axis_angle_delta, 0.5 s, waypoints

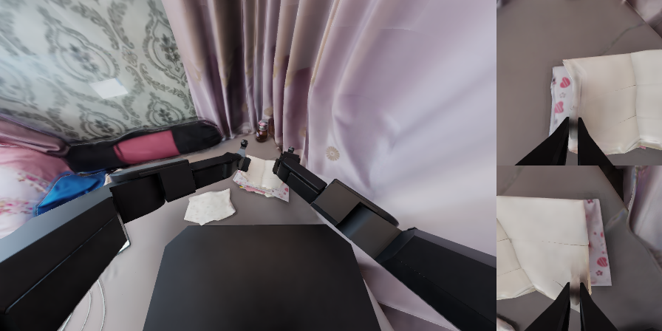R 548 -140 146, 16 -6 -98, -38 -93 0, 9. L 615 52 148, 46 -23 -86, -39 -92 4, 9. Base. Camera 221 24 757, 53 1 -85, -1 -100 -1

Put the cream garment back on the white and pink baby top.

right position: 0.0 -1.0 -4.7; rotation: 0.34 0.94 0.02 10.3; gripper: 0.0
left position: 0.7 0.0 -4.2; rotation: 0.40 0.91 -0.10 9.7; gripper: 0.0
base: 0.0 0.0 0.0
